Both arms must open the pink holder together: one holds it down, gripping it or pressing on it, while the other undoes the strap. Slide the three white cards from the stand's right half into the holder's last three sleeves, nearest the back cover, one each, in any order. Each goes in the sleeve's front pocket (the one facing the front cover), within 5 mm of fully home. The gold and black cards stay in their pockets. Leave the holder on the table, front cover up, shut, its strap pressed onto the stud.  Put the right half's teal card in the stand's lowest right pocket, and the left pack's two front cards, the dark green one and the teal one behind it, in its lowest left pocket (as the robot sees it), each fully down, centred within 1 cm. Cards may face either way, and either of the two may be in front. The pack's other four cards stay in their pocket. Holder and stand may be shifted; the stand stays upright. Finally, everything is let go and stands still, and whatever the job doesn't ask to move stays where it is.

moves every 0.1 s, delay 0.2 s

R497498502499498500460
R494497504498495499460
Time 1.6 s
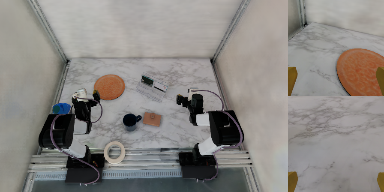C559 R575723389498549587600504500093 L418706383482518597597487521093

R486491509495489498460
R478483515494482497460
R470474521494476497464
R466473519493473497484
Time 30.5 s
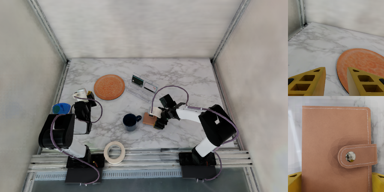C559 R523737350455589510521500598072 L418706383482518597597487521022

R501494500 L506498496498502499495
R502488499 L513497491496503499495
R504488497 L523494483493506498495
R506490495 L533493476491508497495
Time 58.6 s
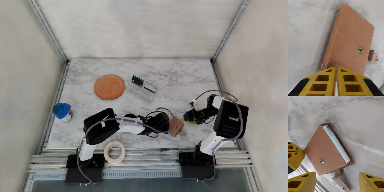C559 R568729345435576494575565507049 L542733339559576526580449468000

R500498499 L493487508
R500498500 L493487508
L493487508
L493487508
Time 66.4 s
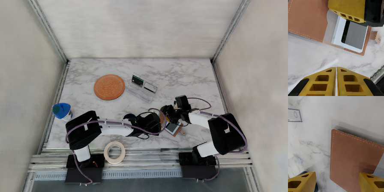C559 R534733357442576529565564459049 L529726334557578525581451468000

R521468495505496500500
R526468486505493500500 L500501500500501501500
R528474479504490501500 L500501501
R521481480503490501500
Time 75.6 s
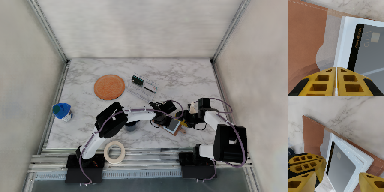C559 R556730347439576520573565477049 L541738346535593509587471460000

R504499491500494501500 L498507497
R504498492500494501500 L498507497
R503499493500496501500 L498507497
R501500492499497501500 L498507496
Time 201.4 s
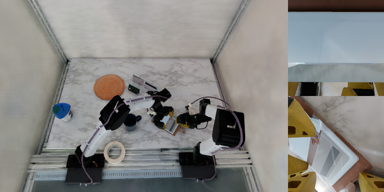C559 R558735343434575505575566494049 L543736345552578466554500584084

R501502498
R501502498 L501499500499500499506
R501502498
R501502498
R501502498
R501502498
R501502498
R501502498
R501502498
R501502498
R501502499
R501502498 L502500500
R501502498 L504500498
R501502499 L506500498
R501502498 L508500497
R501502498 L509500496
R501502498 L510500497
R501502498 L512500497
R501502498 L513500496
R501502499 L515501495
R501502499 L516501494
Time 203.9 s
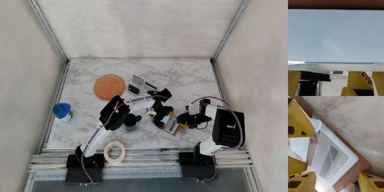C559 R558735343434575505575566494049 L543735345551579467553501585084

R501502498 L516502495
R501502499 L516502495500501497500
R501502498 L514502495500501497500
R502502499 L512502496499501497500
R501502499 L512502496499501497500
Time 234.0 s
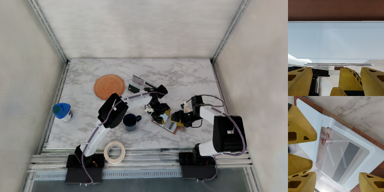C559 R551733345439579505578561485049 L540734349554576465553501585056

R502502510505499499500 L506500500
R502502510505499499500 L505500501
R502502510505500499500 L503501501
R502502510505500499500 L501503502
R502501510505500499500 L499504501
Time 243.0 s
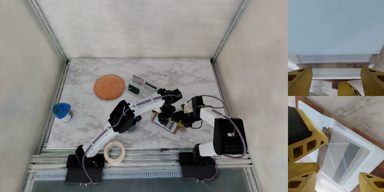C559 R551732345439579509578561486049 L543735349525596484555500584056

R500501502 L484495505502499504500
R501501502 L484495505502499504500
R501501502 L484495505502499504500
R500501502 L484495505502499505500
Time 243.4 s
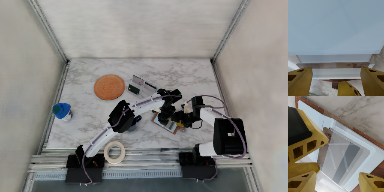C559 R551732345439579509578561486049 L543735349526595484554499584056

R500501502 L484495505502499505500
R501501502 L483495505502499505500
R500501502 L483495506502499505500
R500501502 L483495506502499505500
R501501502 L485490505501499504500
R501501502 L487486504501499504500
R500501502 L489481503500500503500
R500501502 L491477502500499502500
R500501502 L493476503
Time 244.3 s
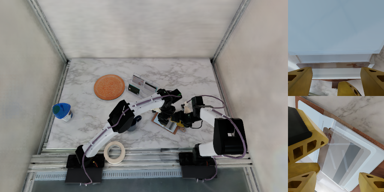C559 R551732345440579509578561486049 L542734349525596484554500584056

R500501502 L496476504
R500501502 L498477505
R500501502 L498479505
R500501502 L497481504
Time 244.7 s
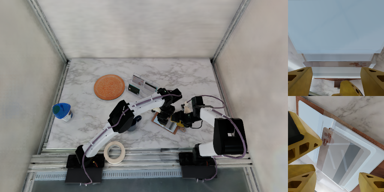C559 R551732345440579509578561486049 L541733349523596484554501584056

R500501502 L497481504
R501501502 L497481504
R501501502 L498481504
R500501502 L500482504
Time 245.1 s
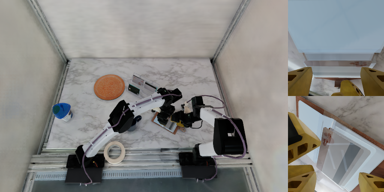C559 R551732345440579509578561486049 L541733348522596483554502584056

R500501502 L501485503
R501501502 L501487502
R500501502 L501489502
R500501502 L501490502
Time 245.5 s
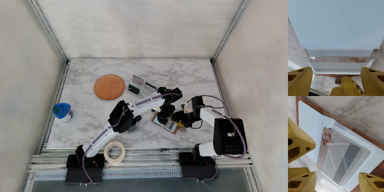C559 R551732345440579509578561486049 L541731348522596483554502584056

R500501502 L501490502
R501501502 L501491502
R500501502 L500494502
R500501502
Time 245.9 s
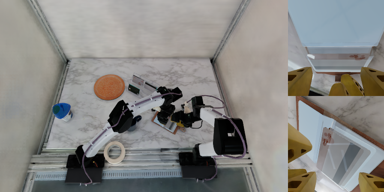C559 R551732345440579509578561486049 L541729349523596484554501584056

R500501502 L500503501
R500501502 L500504500
R501501502 L500504499
R501501502 L500503499
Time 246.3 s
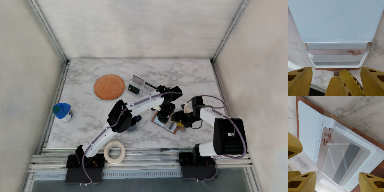C559 R551732345440579509578561486049 L541728349524596485554500584056

R500501502 L500503499
R500501502 L500503499
R501501502 L500503499
R500501502 L500503499
R500501502 L500503499
R501501502 L500503499
R501501502 L500503499
R500501502 L500503499
R500501502 L496508503
R501501502 L492513506500501501500
R500501502 L493511506
R500501502 L496505509
R501501502 L499502509503501498500
R501501502 L501500507503501497500
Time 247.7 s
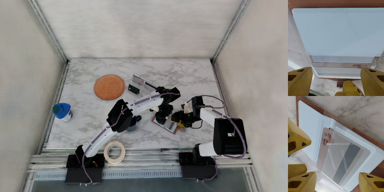C559 R551732345440579509578561486049 L538732349521596482553504585056

R500501502 L503497506503501497500
R500501502 L504497505503501497500
R500501502 L504497506503501497500
R500501502 L504500505503501497500
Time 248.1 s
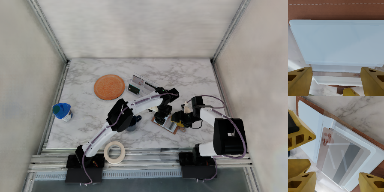C559 R551732345440579509578561486049 L537735350520596482553504585056

R500501502 L503503505503501497500
R501501502 L503503505503501497500
R500501502 L503503505503501498500
R500501502 L504502505503501498500
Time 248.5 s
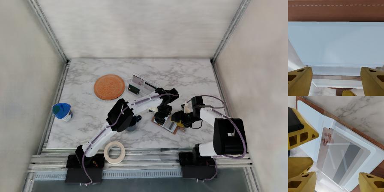C559 R551732345440579509578561486049 L537736350521596483553504585056

R500501502 L504501505503501498500
R500501502 L503502504503501498500
R501501502 L502502504502501498500
R500501502 L502502504
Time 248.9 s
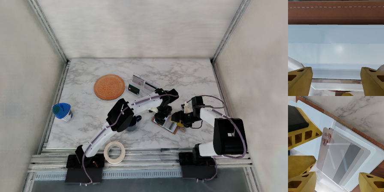C559 R551732345440579509578561486049 L538737350522596483553503585056

R500501502 L502501504
R500501502 L502501503
R500501502 L501501503
R501501502 L501501503
R501501502 L501501503
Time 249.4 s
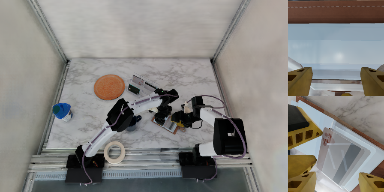C559 R551732345440579509578561486049 L538737350522596484553502585056

R500501502 L500500503
R500501502 L500500502
R500501502 L499500502
R500501502 L499500502
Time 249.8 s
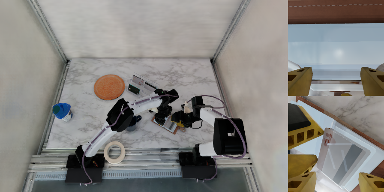C559 R551732345440579509578561486049 L538738350523596484554501584056

R500501502 L500500502
R500501502 L500500502
R500501502
R500501502
R500501502
R500501502
R500501502
R500501502
R500501502
R500501502
R500501502
R500501502
R500501502 L501499501
R500501502 L502499500
R501501502 L503499499
R500501502 L504498498
R500501502 L505498496
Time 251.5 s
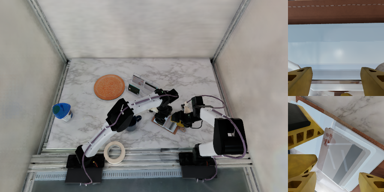C559 R551732345440579509578561486049 L538738351523596485554500584056

R500501502 L506499494
R500501502 L506499492
R500501502 L505501491
R500501502 L505501490
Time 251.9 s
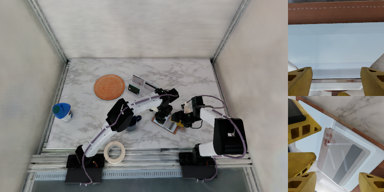C559 R551732345440579509578561486049 L539737352523596487554498584056

R500501502 L504502490497500501500
R500501502 L504502490497500501500
R500501502 L502503490496500501500
R501501502 L499507490496500502500
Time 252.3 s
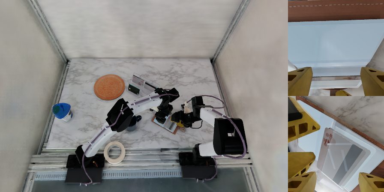C559 R551732345440579509578561486049 L539736353524596488554497584056

R500501502 L498508490496500503500
R500501502 L498508491497500502500
R500501502 L499506493497500502500
R500501502 L500503495
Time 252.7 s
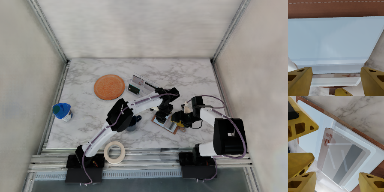C559 R551732345440579509578561486049 L539736352523597487553498585056

R500501502 L500502497
R501501502 L501500498
R500501502 L502498499
R500501502 L502498500
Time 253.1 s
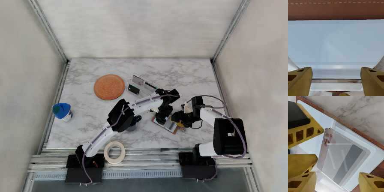C559 R551732345440579509578561486049 L539737351521597486553501585056

R500501502 L502498500
R500501502
R500501502
R500501502
R499501503 L501500500500501498500
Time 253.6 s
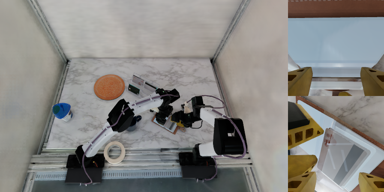C559 R551732345440579509578561486049 L539737351522596485553501585056

R498501503 L501500500499501497500
R497501503 L501500500499501497500
R496500504 L501500500499500496500
R497501504 L501501501499500496500
R497500504 L501500502499500495500
R497500504 L502496503500500495500
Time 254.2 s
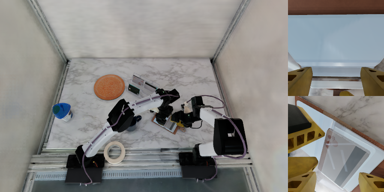C559 R551733345440580509579560485049 L539738350523596483553502585056

R496499504 L503495503500500495500
R496498504 L502495503501501496500
R496496504 L502495503501501496500
R496495504502499502500 L502495503501501496500
